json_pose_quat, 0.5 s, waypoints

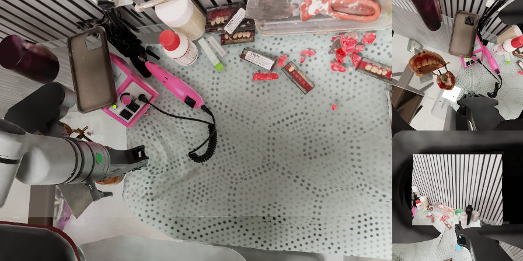R 241 -426 234, 76 29 -58, 37 -93 1, 66. L 165 128 60, 0 -1 -100, 43 -90 0, 6. Camera 158 -200 727, 9 32 -94, 4 -95 -32
{"right": {"position": [0.241, -0.426, 0.234], "rotation": [0.080, -0.872, -0.170, -0.452], "gripper": 0.066}, "left": {"position": [0.165, 0.128, 0.060], "rotation": [0.002, 0.976, 0.220, -0.001], "gripper": 0.006}}

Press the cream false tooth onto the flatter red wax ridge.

{"left": {"position": [0.158, 0.161, 0.061], "rotation": [0.001, 0.974, 0.224, 0.000], "gripper": 0.004}}
